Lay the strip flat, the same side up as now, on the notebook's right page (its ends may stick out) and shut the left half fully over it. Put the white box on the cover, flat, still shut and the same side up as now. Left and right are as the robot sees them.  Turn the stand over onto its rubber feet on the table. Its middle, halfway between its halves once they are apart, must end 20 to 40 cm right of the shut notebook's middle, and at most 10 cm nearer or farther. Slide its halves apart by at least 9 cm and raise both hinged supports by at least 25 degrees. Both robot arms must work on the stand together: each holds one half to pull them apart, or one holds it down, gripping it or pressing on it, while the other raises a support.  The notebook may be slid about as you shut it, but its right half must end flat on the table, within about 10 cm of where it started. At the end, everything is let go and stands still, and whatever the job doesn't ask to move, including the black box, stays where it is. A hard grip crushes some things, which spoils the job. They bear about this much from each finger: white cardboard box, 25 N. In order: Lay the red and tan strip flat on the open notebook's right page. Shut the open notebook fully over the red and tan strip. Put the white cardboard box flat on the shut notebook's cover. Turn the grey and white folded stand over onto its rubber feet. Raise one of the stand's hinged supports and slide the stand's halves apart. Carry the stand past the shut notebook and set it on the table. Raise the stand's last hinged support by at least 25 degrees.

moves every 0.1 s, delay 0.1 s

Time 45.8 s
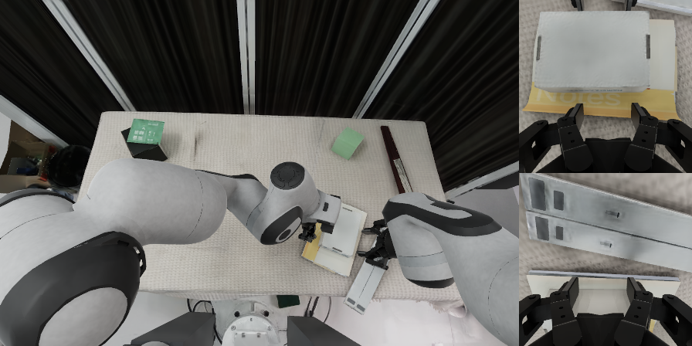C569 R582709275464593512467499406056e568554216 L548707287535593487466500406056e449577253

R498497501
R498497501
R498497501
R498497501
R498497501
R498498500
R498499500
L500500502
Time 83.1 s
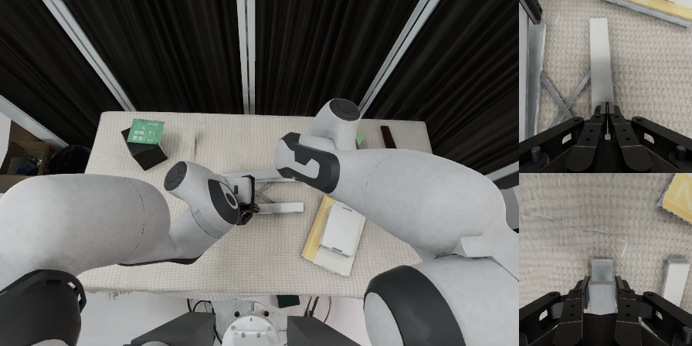C569 R536706329486599495503495400028e555570242 L503708300550587501500501400001e440565240

R493460518505504478490 L499511495
R488451516506503476490 L499511495
R483445515507503476490 L499511495
R479445516508503476490 L499511495
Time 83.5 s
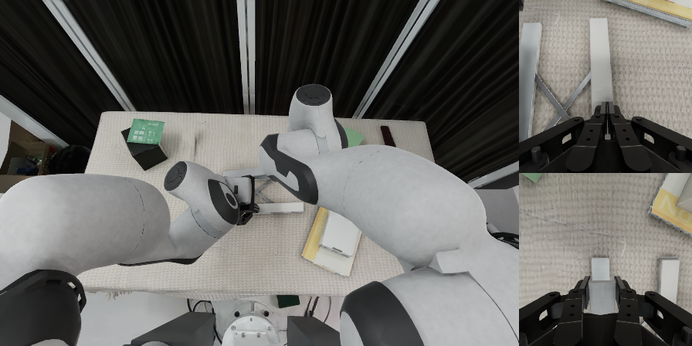C569 R534698331508599493502493400028e548568239 L503708300550587501500501400001e440565240

R476447516508502477490 L499511495
R476455516508502480490 L499511495
R477462516507501483490 L499511495
R483474516507501490490 L499511495
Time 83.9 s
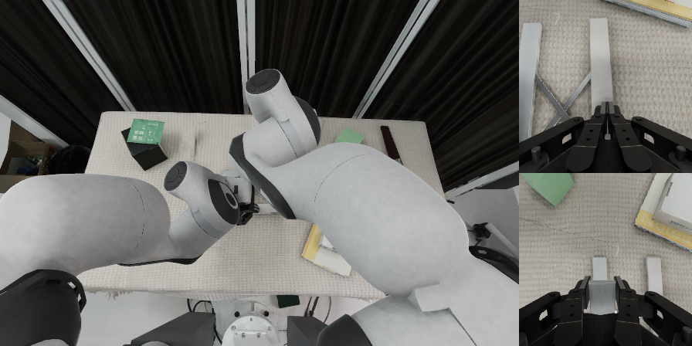C569 R529685330532595494501493400028e542567235 L503708300550587501500501400001e440565241

R489485517507501495490 L499511495
R494493517507501498490 L499511495
R496496517507501499490 L499511495
R496496517507501499490 L499511495
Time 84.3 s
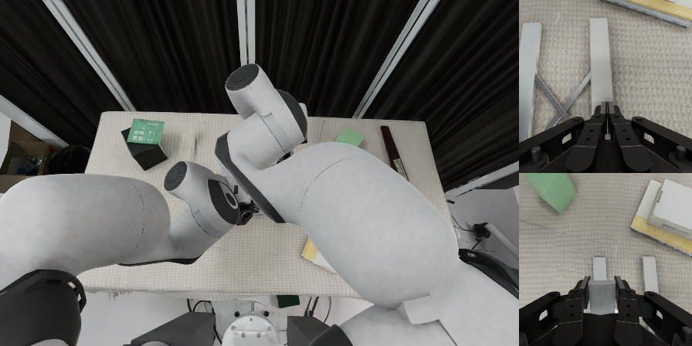C569 R526680330537593494500494400028e540567234 L503708300550587501500501400001e440565241

R496496517507501499490 L499511495
R496496517507501499490 L499511495
R497497515506501499490 L499511495
R498500511504501500490 L499511495
R498501507 L499511495
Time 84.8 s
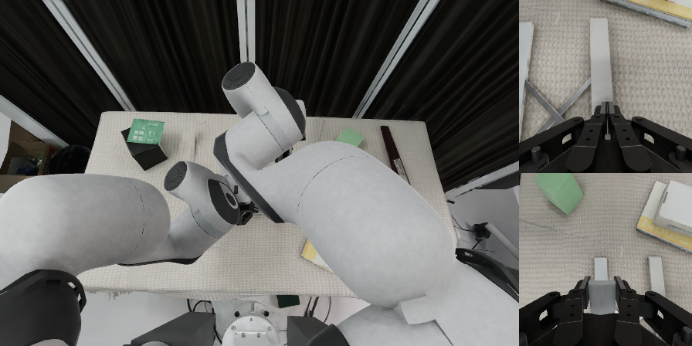C569 R526679333538592498500497400028e539567234 L503708300550587501500501400001e440565241

R498502503 L499511495
R499502501 L499511495
R499502499 L499511495
R499502498 L499511495
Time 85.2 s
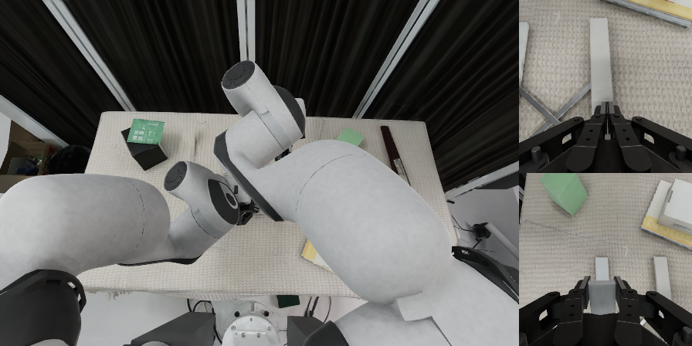C569 R526679335538592499500499400028e539567235 L503708300550587501500501400001e440565241

R499502498 L499511495
R499502498 L499511495
R499502498 L499511495
R499502498 L499511495
R499501498 L499511495
R499501498 L499511495
R499501498 L499511495
R499501498500500500522 L499497495
R499501498500500500522 L499482495
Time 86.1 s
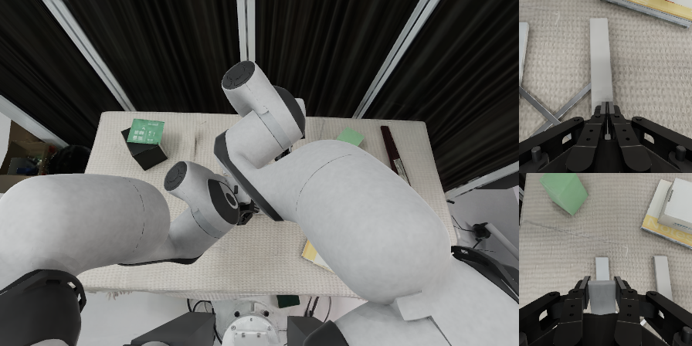C569 R526679335538592499499500400028e539568235 L503708300550587501500501400001e440565240

R499501498500500500522 L490467495499499501499
R500501497499499500516 L480451495499499503499
R498487496497497500500 L458442494499499508499
R495472497498497500500 L437439491499499513499
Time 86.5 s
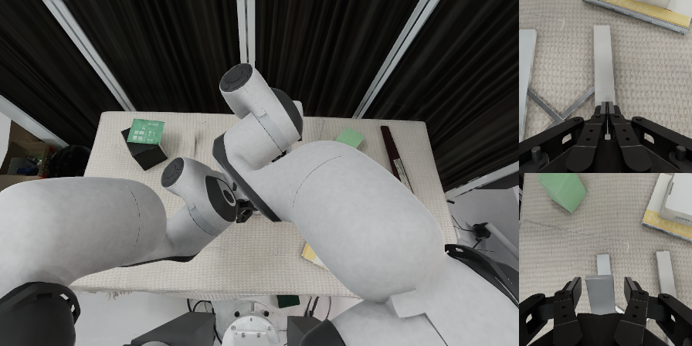C569 R524681335538593500497501400050e539568235 L502703301551586501500501400001e440562236

R495460496498497500500 L421441486499499516499
R496450492497497501500 L414444483499499518499
R497456478497497505500 L413447481498499519499
R499466465496496509500 L414449481498498519499
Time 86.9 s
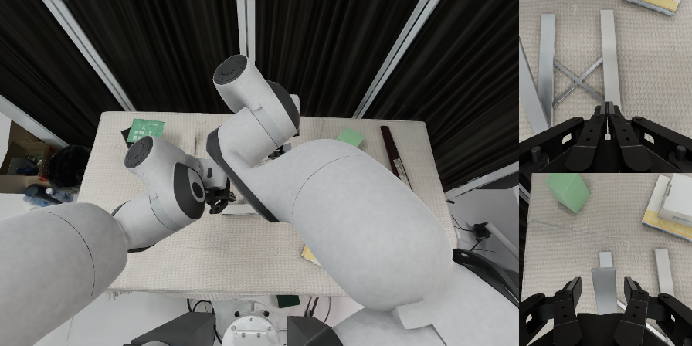C569 R522674336537593502497503400050e539566233 L482688303540592501500502400001e441554218

R498479442495495516500 L418451482498498518499
R498488423495493522500 L420453482498498518499
R498499415497492525500 L431459482498498516499
R500507411498492526500 L441465483498498515499
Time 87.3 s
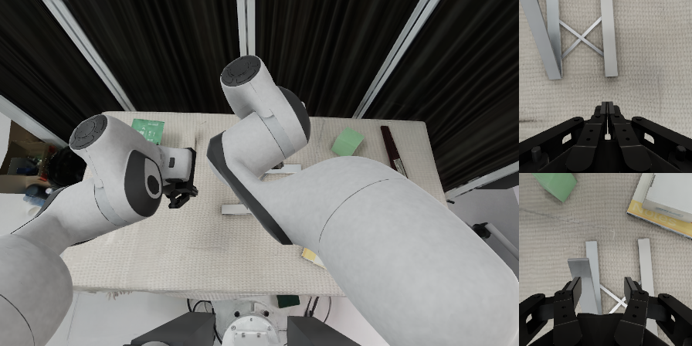C569 R518670325524597500498501400050e544560224 L459674302526596501499501400001e443550202

R503524424498493521500 L462477484498498511499
R504539439499494517500 L479486485498497508499
R504556461499495511500 L490492486498497506499
R503568478499495506500 L493495486497498505499
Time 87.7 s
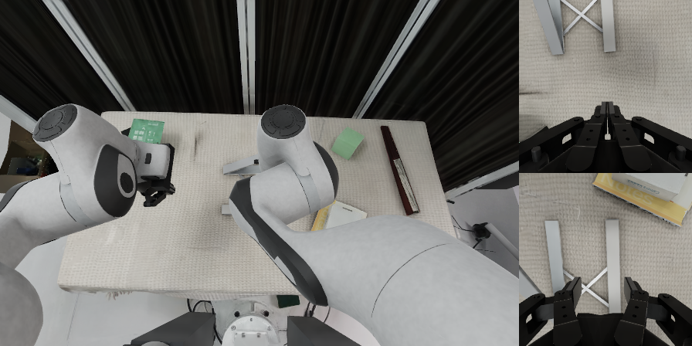C569 R517679305505600500501500400050e551554213 L449668302520598502499502400001e445550196

R502572490499495503500 L493496486497498505499
R501574498498496502500 L493496486497498505499
R500566502498496502500 L494495489498498504499
R500556504498496502500 L495496491500498503499
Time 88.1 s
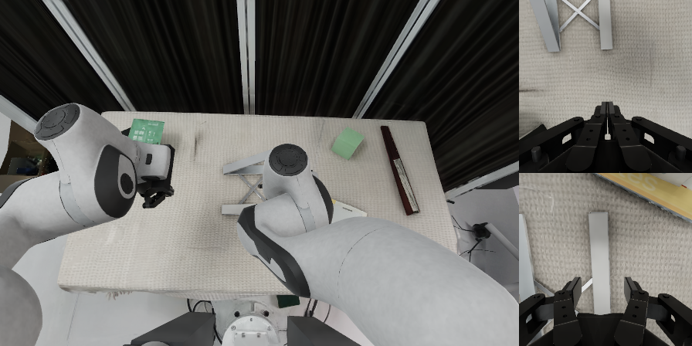C569 R518700300502600501501501400050e547557220 L448668300518598500500500400001e445550195

R500539505499496502500 L497497494
R499524507499496502500 L498499496
R498510507499496502500 L499501498
R498501507499495502500
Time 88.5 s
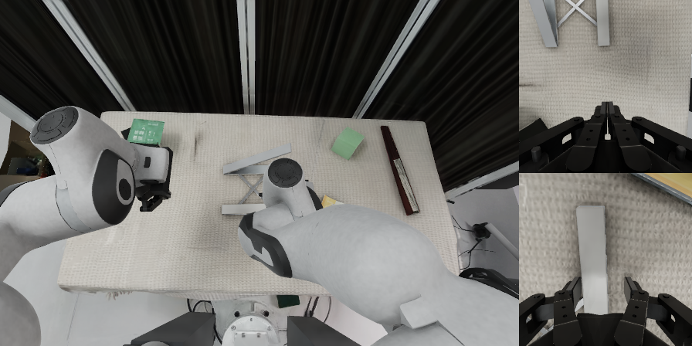C569 R519713299502600500501500400050e542563230 L447666298515599500501500400001e447550192

R498498506499495502500 L501502502
R499497505499496502500 L501502503
R500498504499496502500 L501501503
R500498504499496502500 L501501503
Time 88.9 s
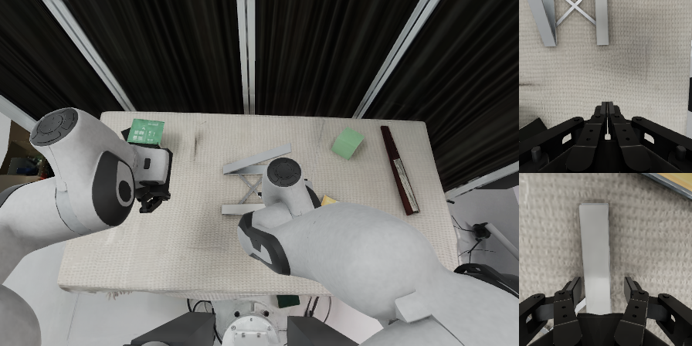C569 R518714300502600500501500400050e542564231 L447667297515599500501500400001e447550192

R500498503499496502500 L501501503
R500499502499496501500 L501501503
L501501503
L501501503
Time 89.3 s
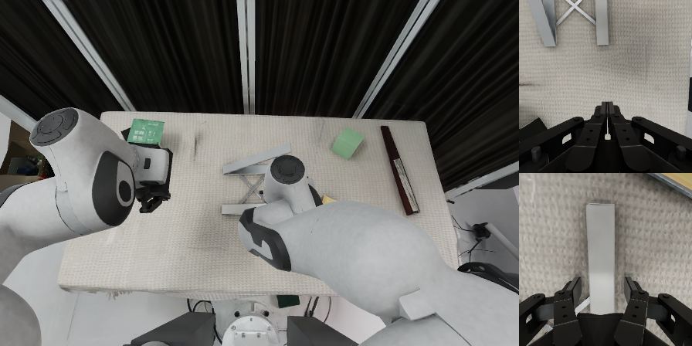C569 R518713302500600500504500400050e543564231 L447667297515599500501500400001e447550192

R499500498 L501501503
L501501504
L500501504
L500501503
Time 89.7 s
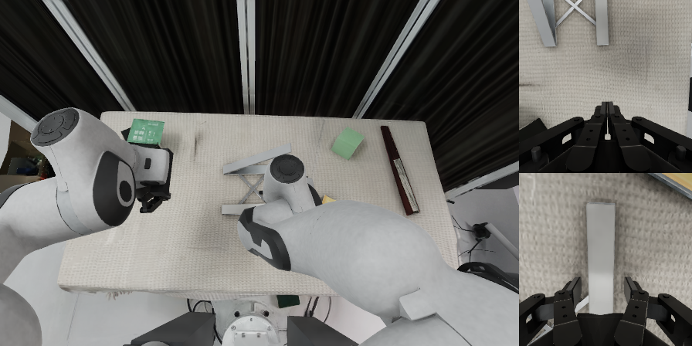C569 R518713301500600500505500400050e543564231 L447667297515599500501500400001e447550192

L500500503
L500499502
hold
hold
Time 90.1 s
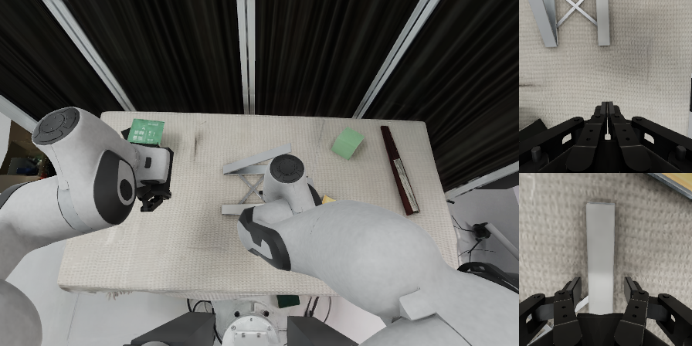C569 R518713301500600499505499400050e543564231 L447667298515599501501500400001e446550193

hold
hold
hold
R501500500500501500460
R501500500500501500460
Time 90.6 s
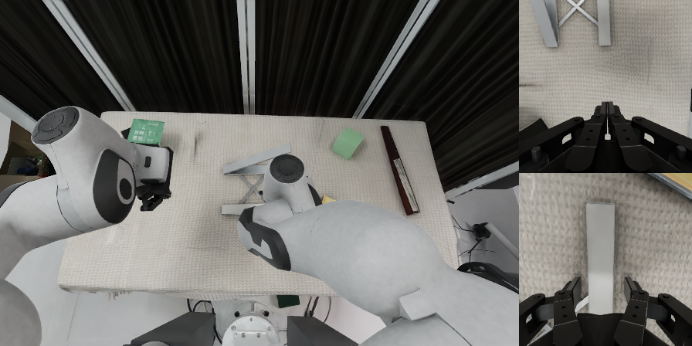C569 R518713301500600499505499400050e543564231 L447667298515599501501500400001e446550193

R501500500500500500460
R501500500500500500465
R501501500500500500472
R501501500500500500472
